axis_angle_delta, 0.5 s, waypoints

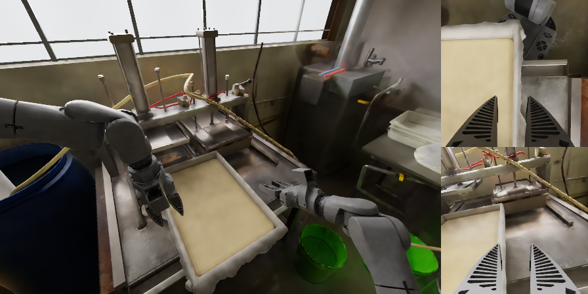R 555 -173 152, 76 42 -50, 40 -90 -16, 59. L 390 187 184, 1 -13 -99, -49 86 -12, 59. Base. Camera 53 25 712, 81 0 -59, 0 -100 0

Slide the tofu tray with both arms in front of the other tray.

right position: 6.8 9.1 1.5; rotation: -0.85 -0.01 0.53 12.0; gripper: 6.0
left position: 0.0 0.0 0.0; gripper: 6.0
base: 0.0 0.0 0.0
